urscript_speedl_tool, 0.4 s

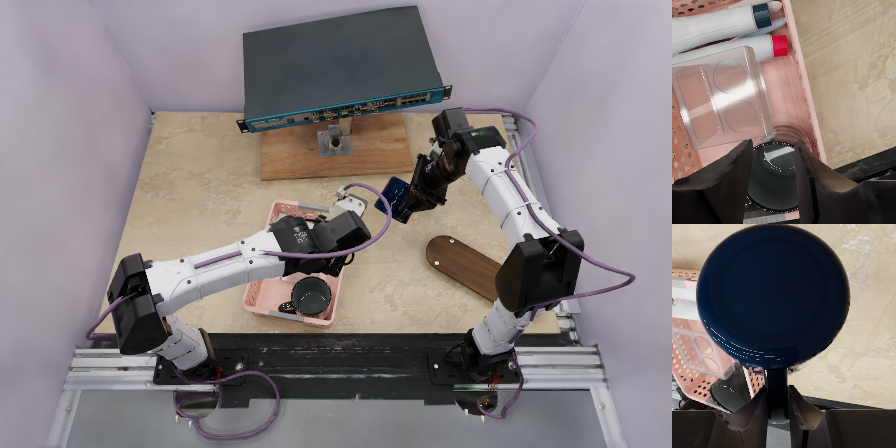R 168 780 476, -37 91 17, 88 41 -25, 12. L -9 796 360, 17 81 56, 90 10 -42, 32. Camera 970, 1 88 48, 100 -1 0

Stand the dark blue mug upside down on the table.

speedl(in_tool([0.068, 0.101, 0.035, -0.13, 0.42, -0.18]), a=5) # right
rq_move(255) # right
speedl(in_tool([0.004, 0.050, 0.040, -0.01, -0.39, -0.29]), a=5) # left
rq_move(161) # left
